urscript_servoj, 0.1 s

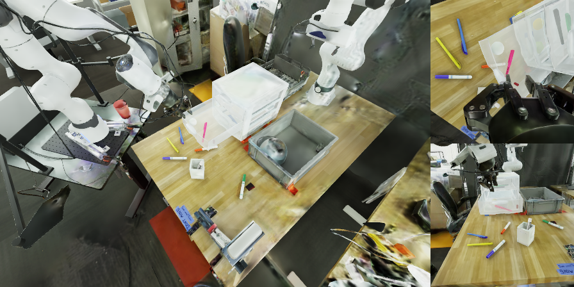R joints 8 -4 0 -141 41 160 36, 563 87 290, 41 31 -86, 79 34 50, 32. Camera 861 -492 924, -16 57 -81, 97 26 0
servoj([0.1442, -0.0729, -0.0058, -2.4661, 0.7138, 2.7872, 0.6260])
rq_move(159)

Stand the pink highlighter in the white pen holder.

servoj([0.1411, 0.0556, 0.0271, -2.3364, 0.3522, 2.7606, 1.0776])
rq_move(157)
